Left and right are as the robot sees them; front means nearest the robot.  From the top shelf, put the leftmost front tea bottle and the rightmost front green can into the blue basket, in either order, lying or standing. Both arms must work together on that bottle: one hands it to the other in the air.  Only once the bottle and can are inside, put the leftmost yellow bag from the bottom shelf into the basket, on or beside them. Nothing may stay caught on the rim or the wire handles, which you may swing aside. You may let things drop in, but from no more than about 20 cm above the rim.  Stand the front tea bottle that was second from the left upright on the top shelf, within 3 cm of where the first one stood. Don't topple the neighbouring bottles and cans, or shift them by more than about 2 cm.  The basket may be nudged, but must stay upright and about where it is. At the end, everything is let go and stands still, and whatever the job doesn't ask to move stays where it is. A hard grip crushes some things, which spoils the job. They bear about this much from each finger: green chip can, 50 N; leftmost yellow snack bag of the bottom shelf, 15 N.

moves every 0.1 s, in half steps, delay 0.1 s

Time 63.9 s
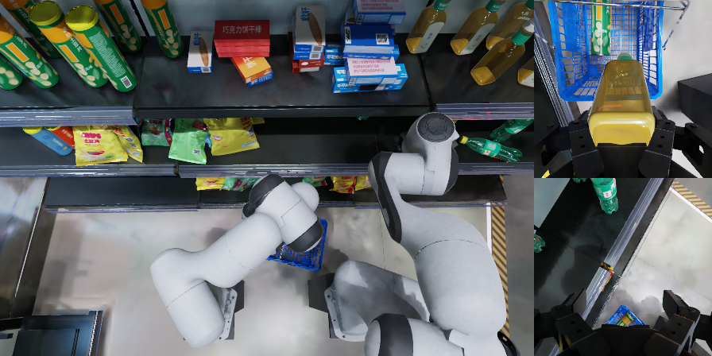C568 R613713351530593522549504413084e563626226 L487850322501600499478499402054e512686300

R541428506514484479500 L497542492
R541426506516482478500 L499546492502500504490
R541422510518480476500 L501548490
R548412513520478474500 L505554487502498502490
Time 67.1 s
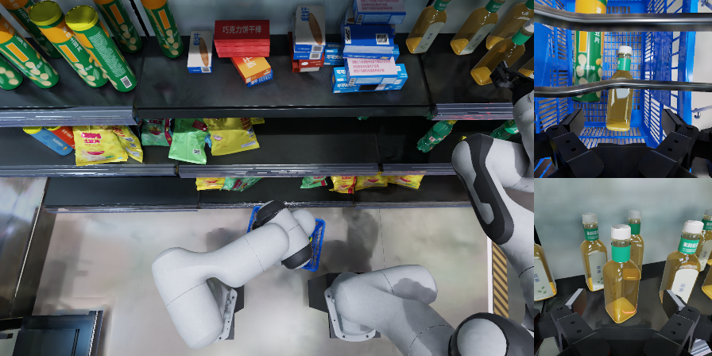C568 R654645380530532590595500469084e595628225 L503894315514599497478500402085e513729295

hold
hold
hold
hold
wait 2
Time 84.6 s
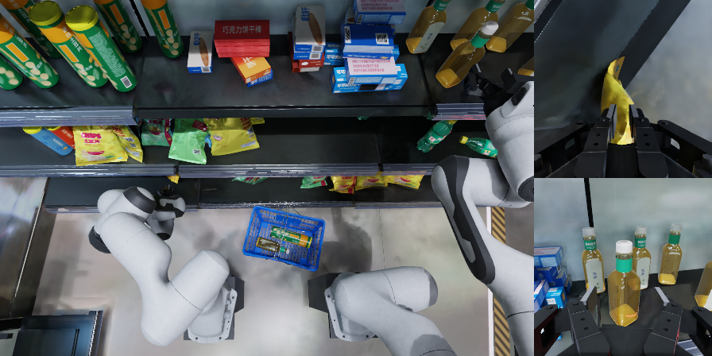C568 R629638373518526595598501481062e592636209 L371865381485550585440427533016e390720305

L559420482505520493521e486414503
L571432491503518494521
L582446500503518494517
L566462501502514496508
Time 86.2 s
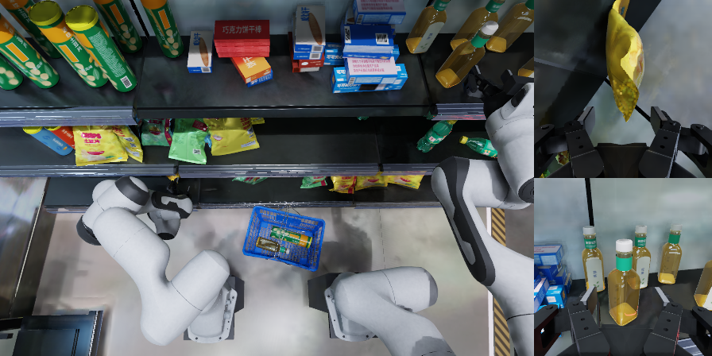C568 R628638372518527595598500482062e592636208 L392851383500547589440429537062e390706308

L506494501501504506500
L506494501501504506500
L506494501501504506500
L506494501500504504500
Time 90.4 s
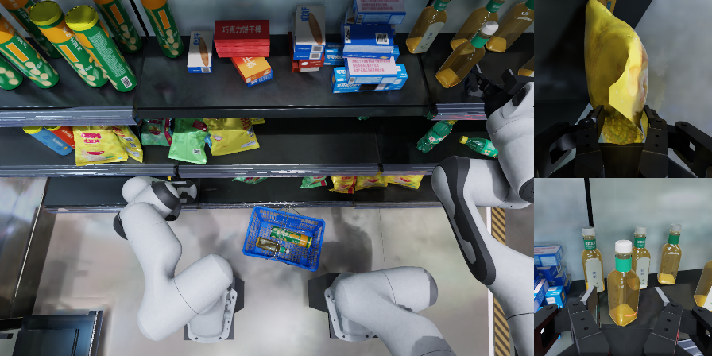C568 R629638372518526595598500482062e593636209 L384864408495544590445424534042e404729314

L502538500
L502538500
L502538500
L502538500
L502538500
L502538500
L502538500
L503514492
L506492483
L510476463
L514462442
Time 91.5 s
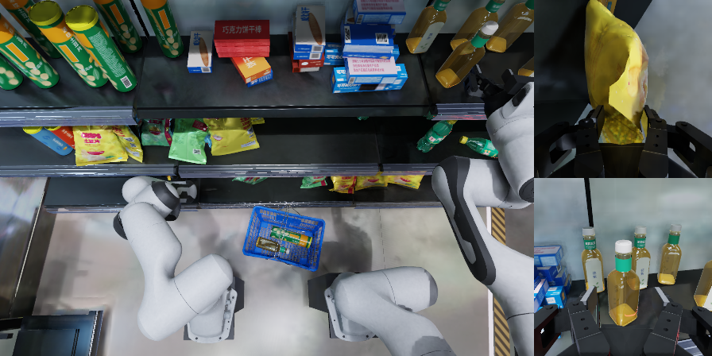C568 R629638372518526595598500482062e593636209 L384864408495544590445424534042e404728314

L516460438
L511458447
L506460459
L503464472
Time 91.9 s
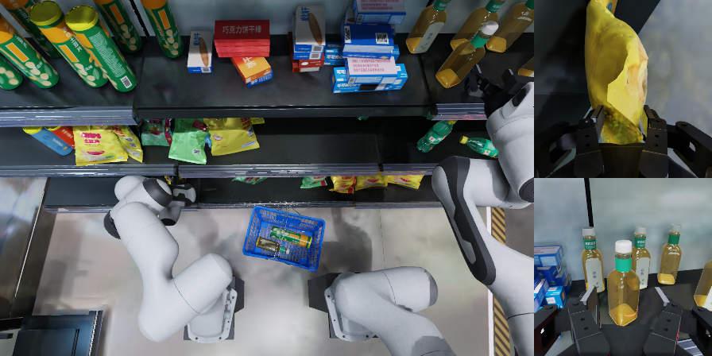C568 R629638372518526595598500482062e593636209 L386862400496547588443426536042e400722314

L504468480
L502472482
L500474484504498504500
L498476484504496504500
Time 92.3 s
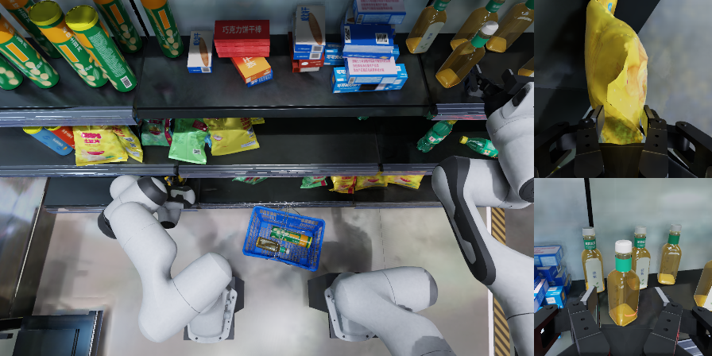C568 R629638372518526595598500482062e593636209 L387859396497547588443427537042e398717313

L495478488504496504500
L493480495504496504500
L492482499504496504500
L492484501504496504500
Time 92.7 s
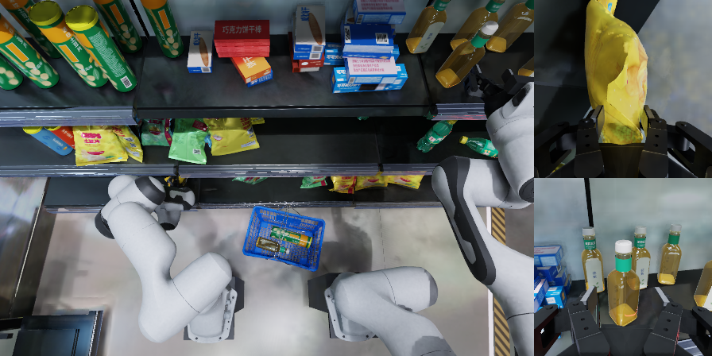C568 R629638372518526595598500482062e593636209 L388858395497547588444426537042e397716313

L492486503504496504500
L492488501504494502500
L494490501
L498494502
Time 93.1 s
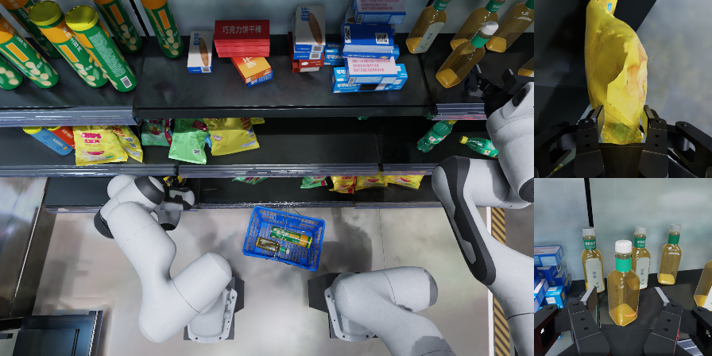C568 R629638372518526595598500482062e593636209 L387857395495546589443426535042e397715313

L502496502
L504500504
L504500504
hold
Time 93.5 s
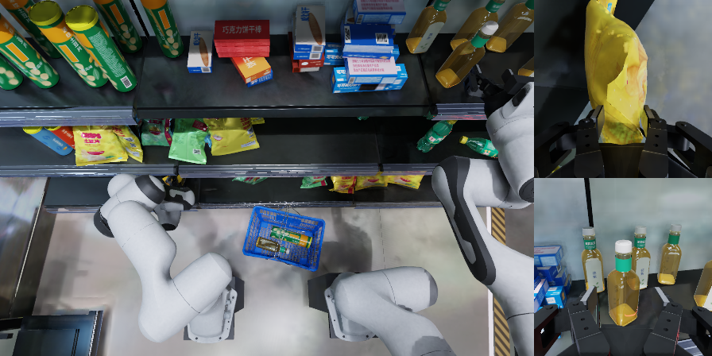C568 R629638372518526595598500482062e593636209 L387856395494545589443425535042e398714314

hold
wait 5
L520498480500508500500
L542494460500516500500
L562490440500524500500
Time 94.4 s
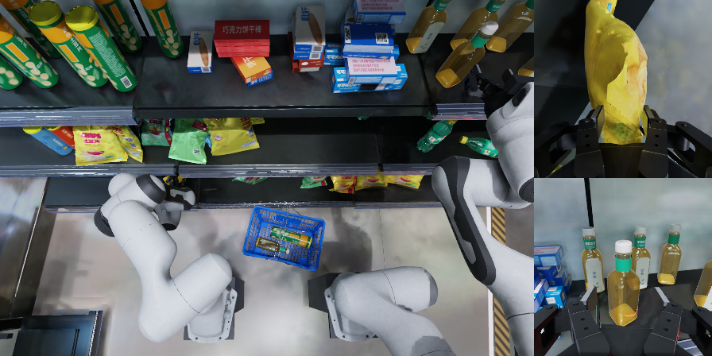C568 R629638372518526595598500482062e593636209 L388856394495545589444425535042e398713314

L561488444500524500500
L564484439502526500500
L568480439502530502500
L576476434502532502500
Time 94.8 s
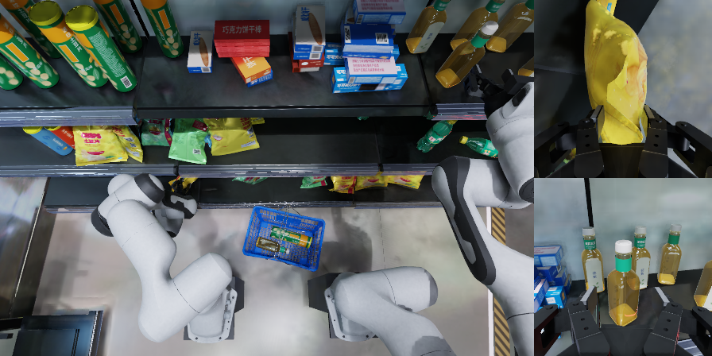C568 R629638372518526595598500482062e593636209 L396856386504546589447426541042e397711314

L563478445502526502500
L565478443502526502500
L568476441502528502500
L576476434502532502500
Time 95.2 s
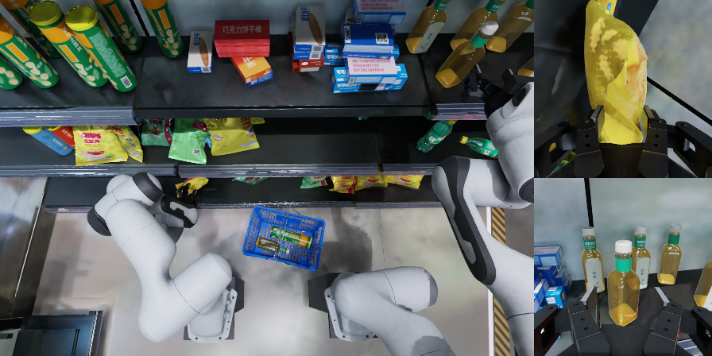C568 R629638372518526595598500482062e593636209 L404855377514546588452426546042e397708314

L563478445502528502500
L565478443502528500500
L569478443502530500500
L578478436504532502500
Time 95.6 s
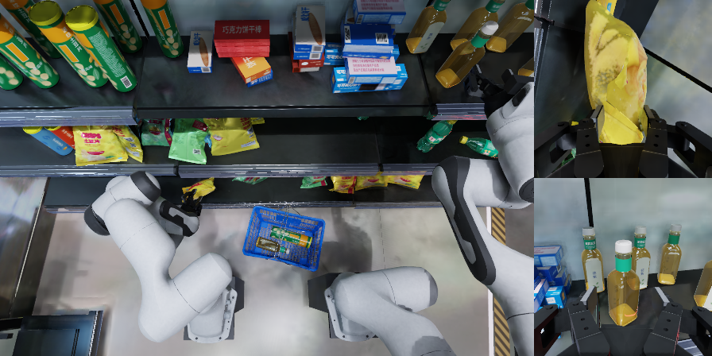C568 R629638372518526595598500482062e593636209 L413853368524546585457426552042e396706314

L567480447504528502500
L569482445502528502500
L573480442502530502500
L578478438504534500500
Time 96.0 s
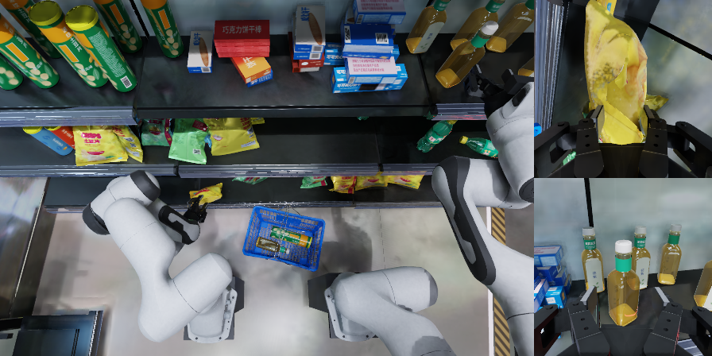C568 R629638372518526595598500482062e593636209 L422852360533546582463426556042e396704314

L567480447504528500500
L569482445504534500500
L573484442506540501500
L569486449506540499500
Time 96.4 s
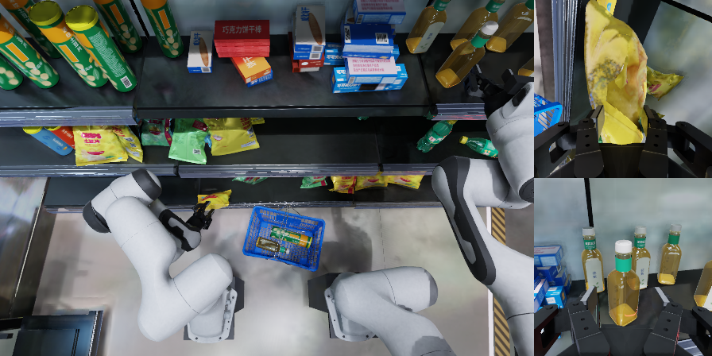C568 R629638372518526595598500482062e593636209 L431850351544546577471426560042e398703315

L571488449506548499500
L573490446508554499500
L573494448508560499500
L571496451508560499500
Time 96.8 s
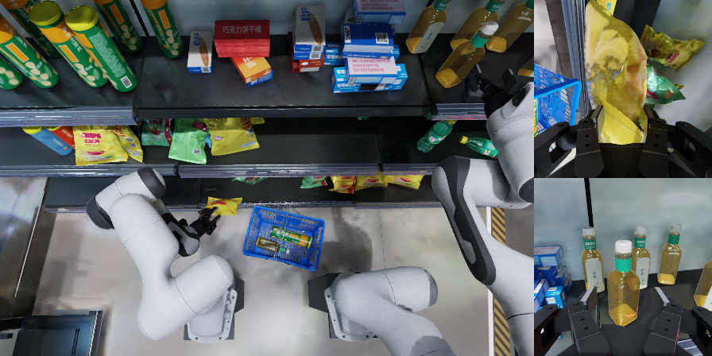C568 R629638372518526595598500482062e593636209 L441849343559544567483425564042e401703317

L566500455510562499500
L562504460510562499500
L557510462510564499500
L555514462510564499500
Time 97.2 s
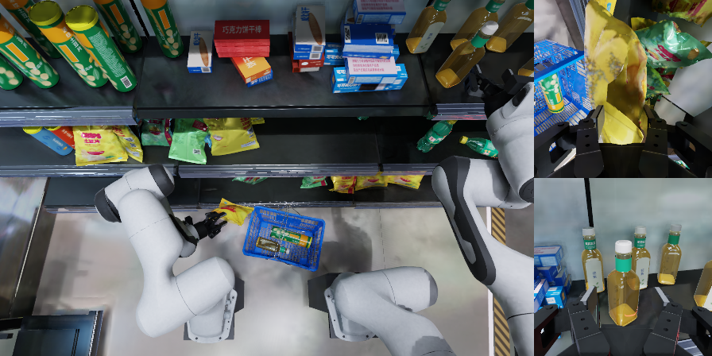C568 R629638372518526595598500482062e593636209 L450848336576542549501424565042e406703321

L553516463510564497500
L552520461508562497500
L552524459508562497500
L550526457506562495500
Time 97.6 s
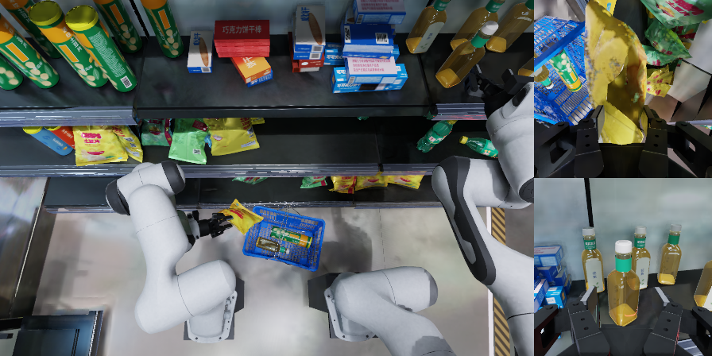C568 R629638372518526595598500482062e593636209 L458847332587541527519421558042e414703325

L550530457506564495500
L548532457506564495500
L550534461506562497500
L551534465504562498500
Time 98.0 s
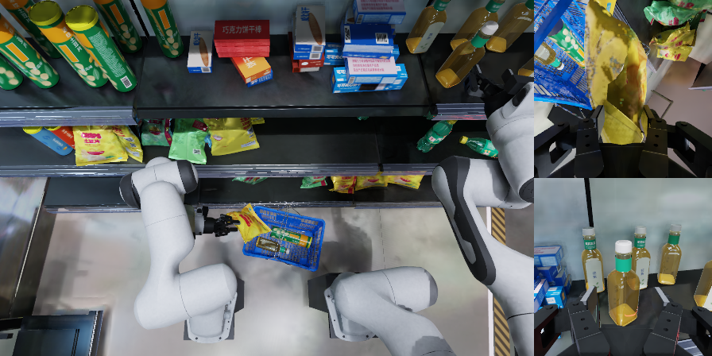C568 R629638372518526595598500482062e593636209 L465848326592539502533419548042e423705328

L553538469504562498500
L554542475502562498500
L559552484502562498500
L565558491500562498500
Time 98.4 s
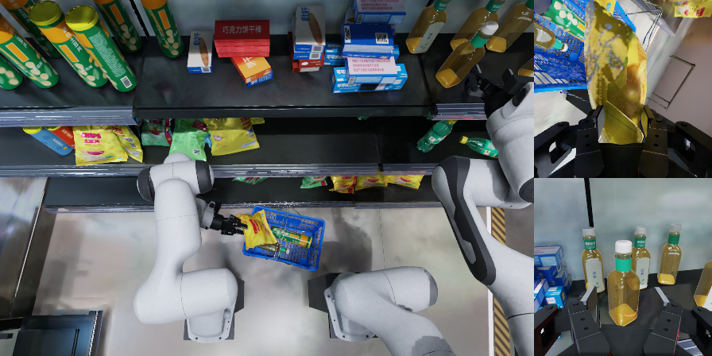C568 R629638372518526595598500482062e593636209 L474850322589538477544417535042e434708331

L572566501500562498500
L577570506500562498500e572586493
L578572512500556500500e565590485
L578574516498548500500
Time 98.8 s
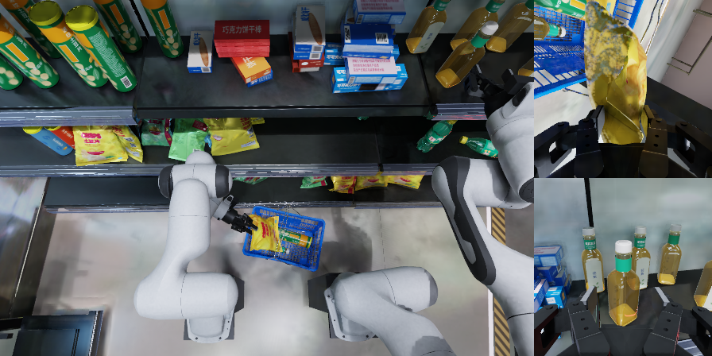C568 R629638372518526595598500482062e593636209 L485855322579538452552417520042e447714332

L574574521500540500500
L576572521500534500500
L579570522500530498500
L579566522498530498500
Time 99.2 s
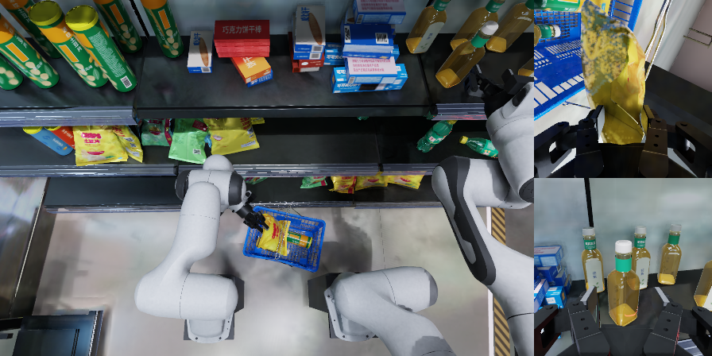C568 R629638372518526595598500482062e593636209 L498862325568539438556417510042e456722330

L554554519498522500500
L527544513500514500500
L507534507500508500540
L493526507500504500540
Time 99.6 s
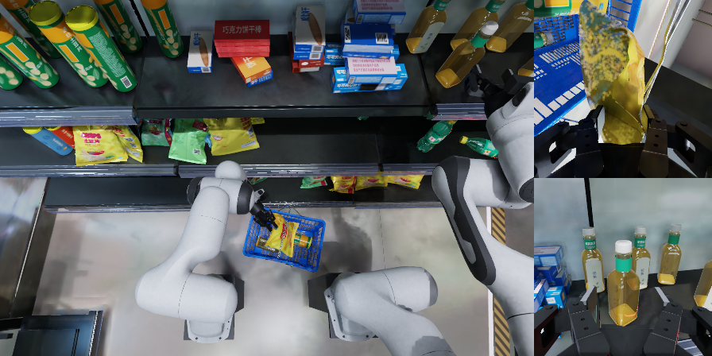C568 R629638372518526595598500482062e593636209 L507867327562538432556417505044e462731327

L488520505500502500539
L489518507500502500530
L493516509502502500521
L499512510502500498512
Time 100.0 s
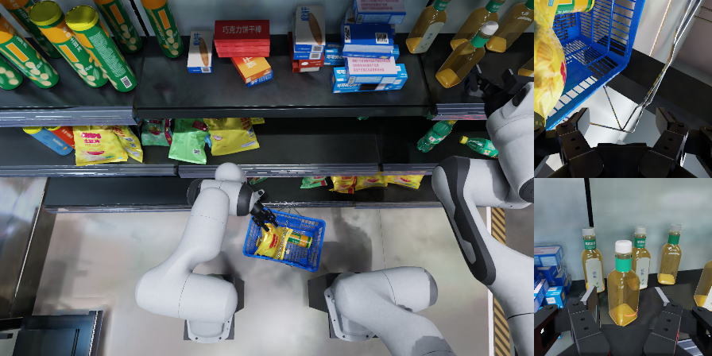C568 R629638372518526595598500482062e593636209 L506869326561538430556418505078e462733326

L505506508
L507502505
L506498501
L502496500
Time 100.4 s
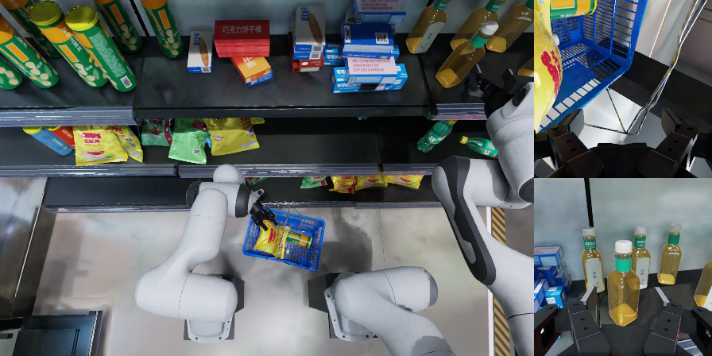C568 R629638372518526595598500482062e593636209 L506870327562538431556417504085e460735325

hold
hold
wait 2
L481484516500486502500
L465472532502472502500
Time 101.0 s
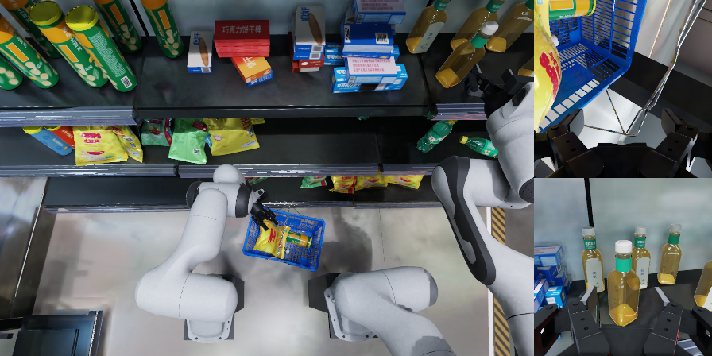C568 R629638372518526595598500482062e593636209 L506870328562538431555417504085e460735325

L437470530508466499500
L418472522516462498500
L408476509522464496500
L405478495526468495500
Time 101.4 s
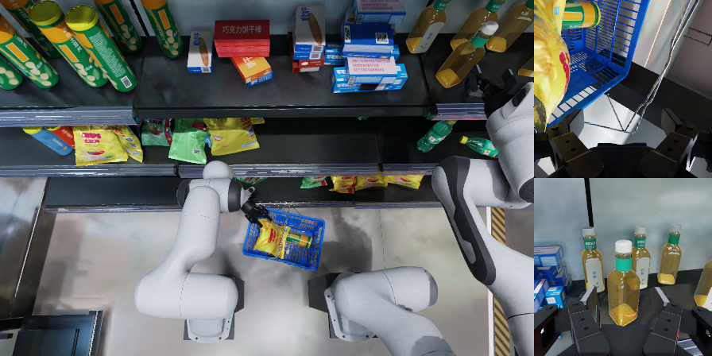C568 R629638372518526595598500482062e593636209 L498868332571539441554416510085e452731327

L406480487528472497500
L410482487528474499500
L433484489524480500500e445444510
L443484492522482502500e448450507
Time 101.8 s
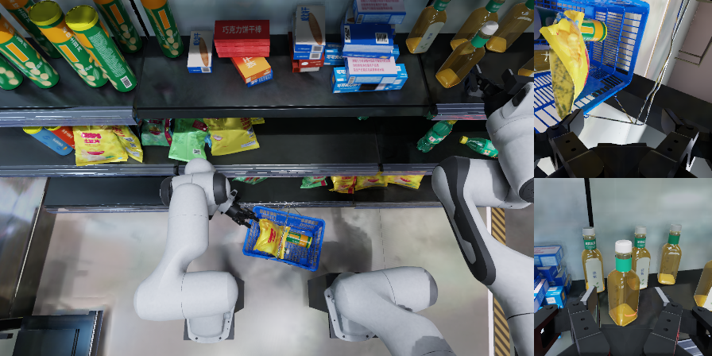C568 R629638372518526595598500482062e593636209 L483867331579542455550414508085e441725329

L451486495522484502500
L459488496520484502500
L466490497518486500500
L472492497516488502500
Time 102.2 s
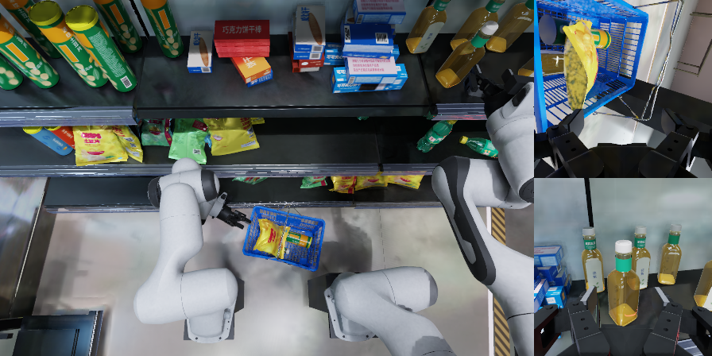C568 R629638372518526595598500482062e593636209 L475866330582544463549413506085e434721329

L476494498514490503500
L480494500514490503500
L480494500512492503500
L478496500513492505500
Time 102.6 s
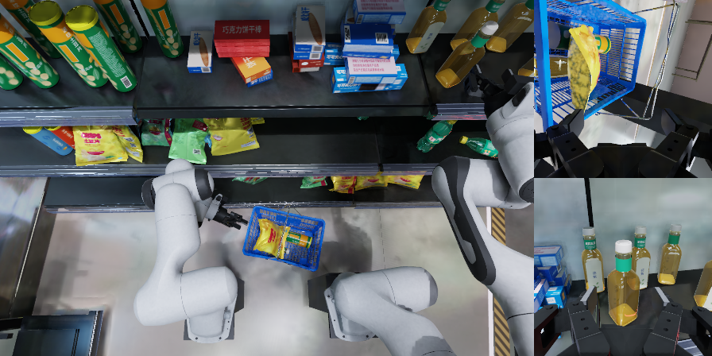C568 R629638372518526595598500482062e593636209 L472865330584544468547412504085e430720329

L478496498513492505500
L482496500511492505500
L486496499509494505500
L490498499509496505500
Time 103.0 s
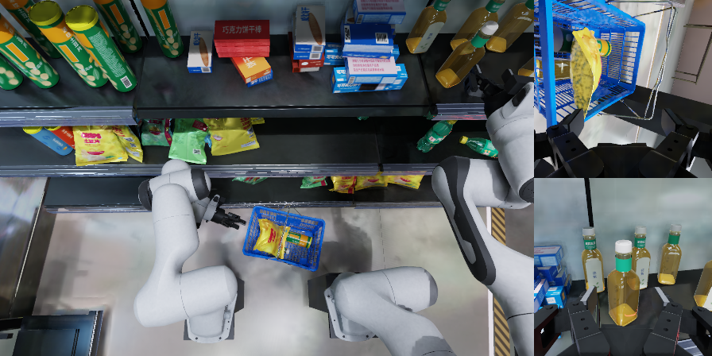C568 R629638372518526595598500482062e593636209 L469865330585544471547412503085e428719328

L492498499509496505500
L494498499509496505500
L494500499507496505500
L494498497505498506500
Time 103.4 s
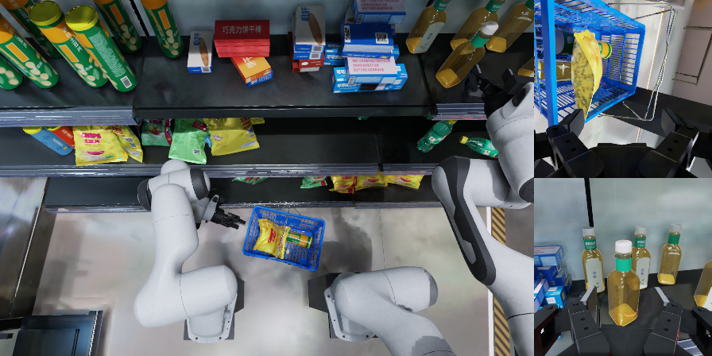C568 R629638372518526595598500482062e593636209 L469865330585545473547412502085e427719328

L496498498
hold
hold
hold
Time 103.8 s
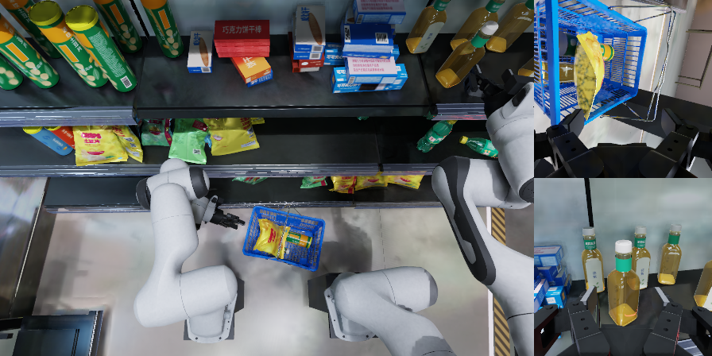C568 R629638372518526595598500482062e593636209 L468864330585547475549413501085e427717329

hold
L502504498
hold
hold
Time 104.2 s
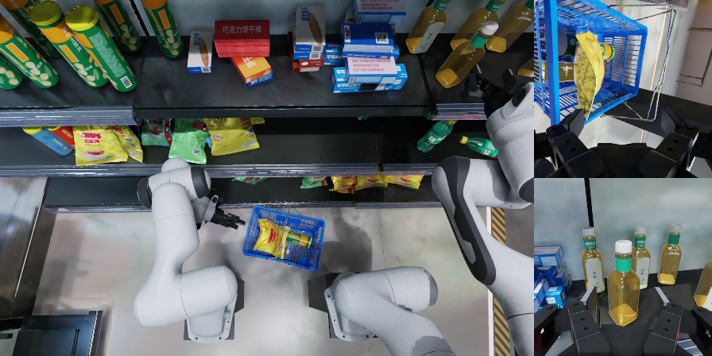C568 R629638372518526595598500482062e593636209 L469864330584547474549413501085e428717329

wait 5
L492494519504484498500
L484486538508468497500
L477478553512456497500
L472468559516450494500
